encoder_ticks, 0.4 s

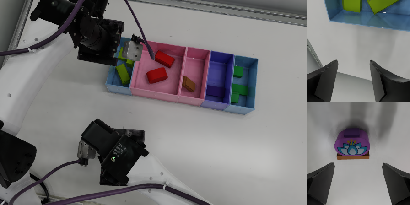R joints 63 125 102 -59 -5 -32, 192 74 66, -3 17 -99, 99 10 -1, 88. L joints -13 123 116 -65 1 79, 479 230 145, 28 -9 -95, -96 2 -29, 60. Camera 187 21 746, 25 4 -97, 17 -99 0
2766,3466,3212,1373,1986,1682,88,1904,3448,3364,1308,2058,2950,60

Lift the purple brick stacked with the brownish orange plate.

2803,3491,3259,1356,1995,1719,88,1904,3453,3364,1315,2058,2950,59
